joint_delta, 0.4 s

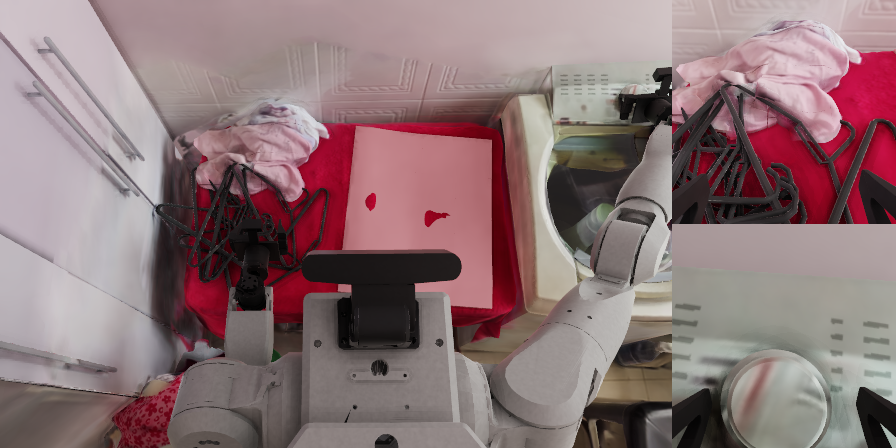R joints -50 -40 6 17 -6 -9 38, 784 -734 162, 83 1 -55, 5 -100 7, 88. L joints -32 3 3 -125 4 26 1, 440 246 133, 92 0 -39, 0 -100 0, 89. Camera -14 39 1339, 35 2 -94, 0 -100 -2

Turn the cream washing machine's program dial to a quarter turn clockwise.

R568505449618459400431502
